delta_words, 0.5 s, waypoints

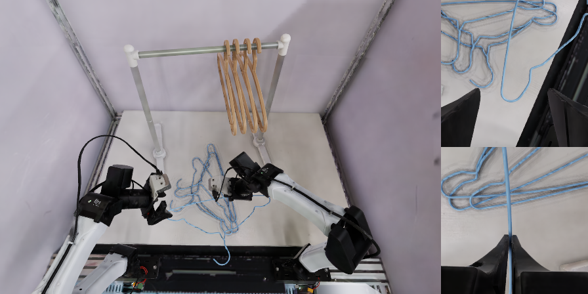R 70 818 345, -45 89 10, -7 -15 99, 3. L -171 749 286, 75 60 28, 40 -8 -91, 76. Camera 958, 1 82 57, 100 -1 0

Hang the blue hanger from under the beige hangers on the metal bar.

R left 7 up 18 near 6 ccw 2 tipleft 3 close 3 L left 18 down 23 near 25 cw 5 tipleft 7 open 1
